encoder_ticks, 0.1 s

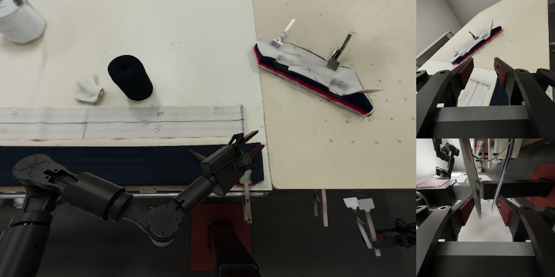R joints -133 60 118 -59 123 127 -53, 85 -497 31, -21 96 -16, 1 -16 -99, 46. L joints 29 64 -14 -121 1 65 -53, 430 -42 214, 58 -69 -43, -81 -43 -41, 43. Camera 281 125 742, 29 -2 -96, -1 -100 2
535,2726,3389,1371,3445,3490,1443,46,2380,2772,1886,666,2062,2782,1449,43

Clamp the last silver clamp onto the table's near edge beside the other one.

546,2783,3312,1475,3479,3469,1345,2,2380,2772,1886,666,2062,2782,1449,44
